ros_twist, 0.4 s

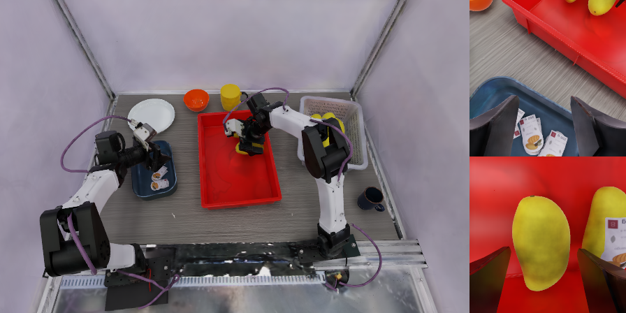R 420 -107 51, 14 45 -88, 99 -4 14, 74. L 357 213 152, 58 -72 -37, -78 -63 0, 58. Camera -162 21 923, 52 -6 -85, -11 -99 0

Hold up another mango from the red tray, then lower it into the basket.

right_twist: {linear: {x: -0.001, y: 0.001, z: 0.002}, angular: {x: 0.01, y: -0.01, z: 0.00}}
right_gripper: {position: 0.076}
left_twist: {linear: {x: -0.001, y: 0.000, z: -0.001}, angular: {x: 0.00, y: 0.00, z: 0.00}}
left_gripper: {position: 0.058}
